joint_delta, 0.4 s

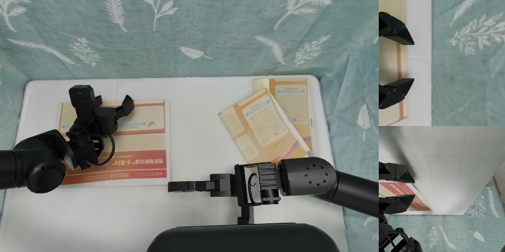R joints -17 -56 64 -126 58 -22 19, 186 67 44, 3 87 -48, 2 48 88, 28. L joints 69 119 20 -128 102 -24 47, 462 249 38, 71 -2 -70, -3 -100 0, 78. Camera 156 29 761, 28 -1 -96, -5 -100 0

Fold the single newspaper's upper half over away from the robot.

R497511506529513489482499 L539519511523500476496499
